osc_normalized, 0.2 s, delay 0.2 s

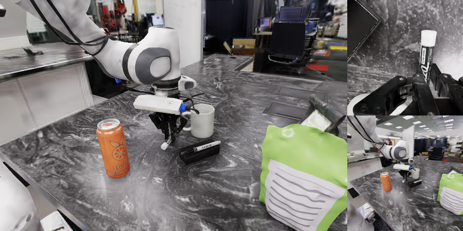R 466 31 17, 1 0 -100, -32 95 0, 17. Camera 42 -375 402, 66 60 -46, 66 -75 -4

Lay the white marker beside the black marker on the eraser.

[-0.126, -0.075, 0.096, -0.004, 0.006, -0.143, 1.00]
